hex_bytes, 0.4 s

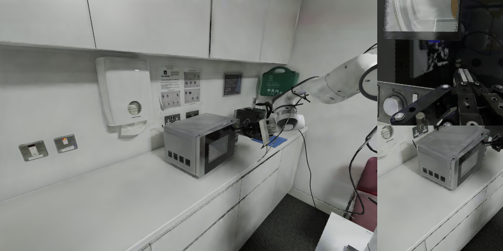R 302 331 905, -86 29 42, -25 -96 15, 0. Camera 534, 0 31 95, 100 1 0

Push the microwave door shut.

7D680C84B7F87DA7E3FFF
